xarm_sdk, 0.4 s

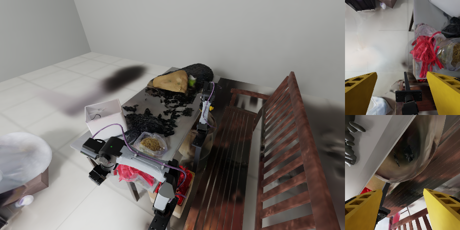R 53 -609 78, 0 1 -100, -74 -68 0, 75. L 274 351 309, 44 -2 -90, -3 -100 1, 93. Camera -168 540 950, 35 -68 -64, -89 -45 0
right.set_servo_cartesian([52.5, -608.8, 77.8, -179.8, 0.5, -47.4])
right.set_gripper_position(690)
left.set_servo_cartesian([274.2, 350.6, 308.9, 179.6, -26.0, -1.5])
left.set_gripper_position(850)

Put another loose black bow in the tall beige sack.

right.set_servo_cartesian([163.8, -614.6, 79.9, -181.2, -4.1, -67.9])
right.set_gripper_position(697)
left.set_servo_cartesian([274.1, 350.5, 309.1, 179.5, -26.0, -1.5])
